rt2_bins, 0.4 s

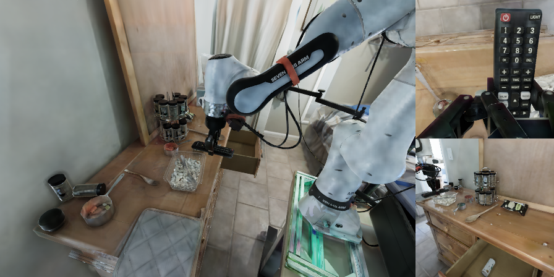R 455 99 414, 1 -5 -100, -16 99 -5, 42. Camera 238 599 817, 37 -75 -55, -88 -47 6

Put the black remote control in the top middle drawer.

0 138 82 124 126 124 95 181
